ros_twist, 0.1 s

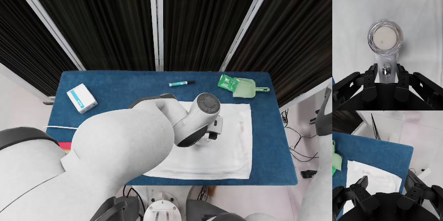R 350 -495 305, 0 0 -100, -97 -24 0, 85. L 402 -117 77, 0 1 -100, -98 19 0, 41. Camera 189 -5 858, 38 1 -93, 5 -100 1

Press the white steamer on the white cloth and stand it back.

right_twist: {linear: {x: 0.000, y: 0.000, z: 0.000}, angular: {x: 0.00, y: 0.00, z: 0.00}}
right_gripper: {position: 0.085}
left_twist: {linear: {x: 0.003, y: -0.073, z: 0.142}, angular: {x: 0.00, y: 0.00, z: 0.00}}
left_gripper: {position: 0.001}
